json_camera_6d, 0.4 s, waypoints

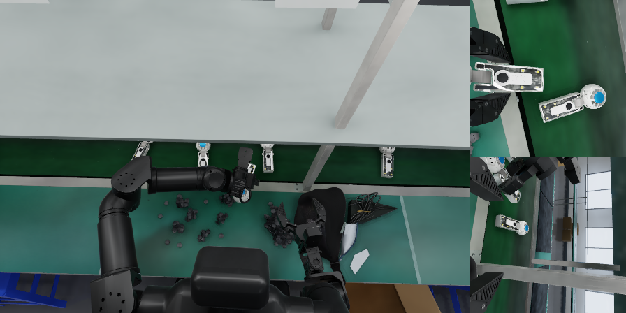R 224 151 1099, -13 -76 64, 99 -13 5, 108. L 46 96 1231, 9 9 99, 97 23 -11, 51. Camera 1224, 0 -42 -91
{"right": {"position": [0.224, 0.151, 1.099], "rotation": [-0.045, -0.641, -0.766, 0.991, -0.125, 0.047], "gripper": 0.108}, "left": {"position": [0.046, 0.096, 1.231], "rotation": [0.235, -0.969, 0.071, 0.968, 0.227, -0.108], "gripper": 0.051}}

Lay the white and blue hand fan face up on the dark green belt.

{"right": {"position": [0.224, 0.151, 1.099], "rotation": [-0.045, -0.641, -0.766, 0.991, -0.125, 0.047], "gripper": 0.108}, "left": {"position": [0.019, -0.007, 1.281], "rotation": [0.118, -0.991, 0.070, 0.992, 0.115, -0.049], "gripper": 0.010}}
